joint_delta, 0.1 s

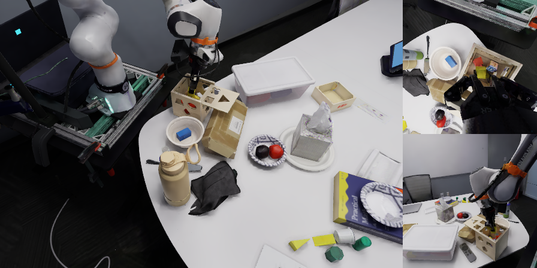R joints 20 -11 6 -159 -7 137 9, 298 123 141, -15 -18 -97, -37 92 -12, 31. Camera 662 -571 834, -26 56 -79, 91 42 0

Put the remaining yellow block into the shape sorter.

R490599501532456540528469
